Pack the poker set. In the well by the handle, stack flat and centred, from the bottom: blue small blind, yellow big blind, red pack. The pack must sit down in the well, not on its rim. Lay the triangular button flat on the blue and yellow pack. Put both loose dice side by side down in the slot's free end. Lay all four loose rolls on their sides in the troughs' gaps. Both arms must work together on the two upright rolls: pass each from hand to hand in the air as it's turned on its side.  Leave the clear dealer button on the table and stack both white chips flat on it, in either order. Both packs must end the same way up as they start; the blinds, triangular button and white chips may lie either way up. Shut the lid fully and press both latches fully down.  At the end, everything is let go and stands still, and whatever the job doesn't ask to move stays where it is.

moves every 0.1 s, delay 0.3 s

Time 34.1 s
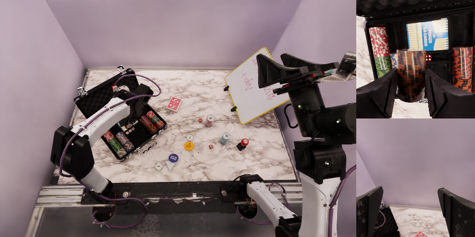C559 R554577342473456586589524540083 L434692358451578538579521558040

L473501511506498501490
L482500512508499500490
L488499512508500500490
L490501511508500500490
L491499510507500500490
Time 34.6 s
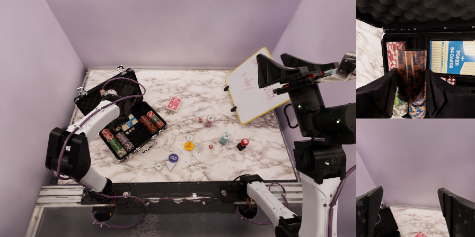C559 R554577342473456586589524540083 L420700358446578532574526563040

L492497511507500500490
L492496510507500500490
L492497510506500500490
L492498509506500500490
L492497509505500500490
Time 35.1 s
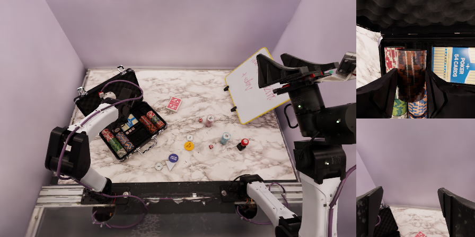C559 R554577342473456586589524540083 L418704358446577533573525563040

L493495509505500500490
L495493509505500500490
L496493508505500500490
L496493507504500500490
L496493507504500500490
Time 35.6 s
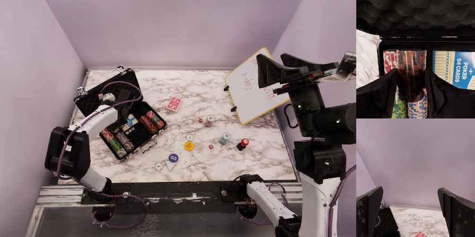C559 R554577342473456586589524540083 L417706359445577533573524564040

L496492507504500500490
L496492506504500500490
L497493505504500500490
L499493504503500500490
L500494503
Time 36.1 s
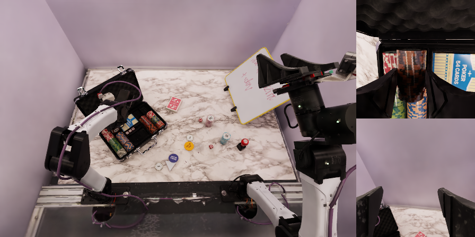C559 R554577342473456586589524540083 L416706360445577534573523564040

L500495501
L500496501
L500497501
hold
hold
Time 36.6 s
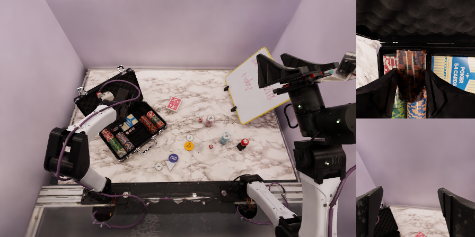C559 R554577342473456586589524540083 L416705360445576536573522565040

hold
L500507500
L500513500
L500517500
L503517496
L505515493
L505512493
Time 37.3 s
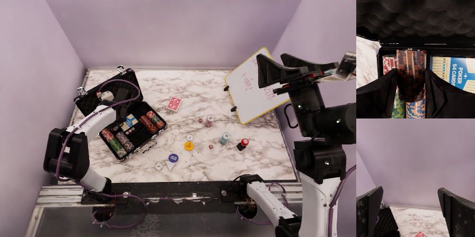C559 R554577342473456586589524540083 L416705361446575537573521565040

L506512492
L508511491
L510511491
L509509493
L506508494
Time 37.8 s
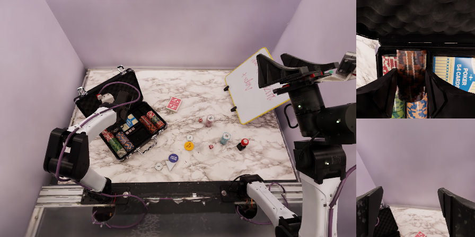C559 R554577342473456586589524540083 L415708360445575536573522565040

L504506495
L503506495
L503508496
L503511496
L503510497
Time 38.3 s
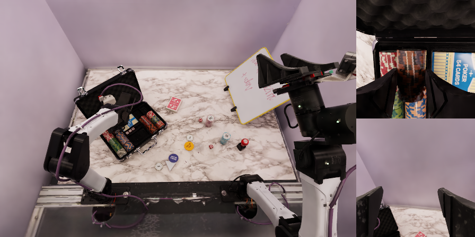C559 R554577342473456586589524540083 L417708359445575537573522565040

L503508498
L503506499
L503506499
L503506498
L503506498
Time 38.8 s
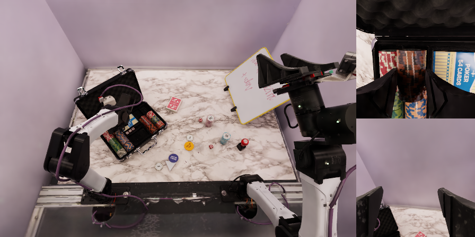C559 R554577342473456586589524540083 L417710358445575536573522565040

L502506498
L501505498
L500505498
L500504498
L501504499
L501502499
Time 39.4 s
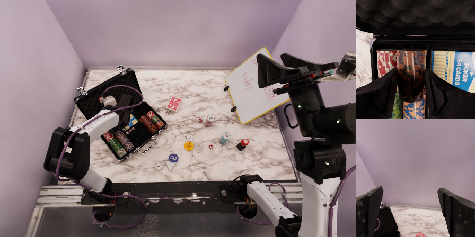C559 R554577342473456586589524540083 L417710358445575537573521566040

hold
hold
hold
L500500499500501500514
L500500499500501500508
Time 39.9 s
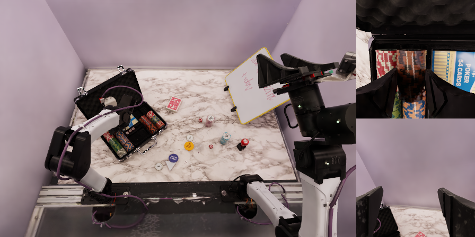C559 R554577342473456586589524540083 L417711358445575536572522565040

L500500499500501500506
hold
hold
hold
hold
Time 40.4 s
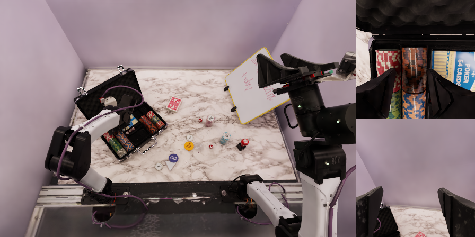C559 R554577342473456586589524540083 L417711358445575536572522565048

L502478500
L503457500
L517453498500507499500
L530457496499513498500
L540478488496519498500
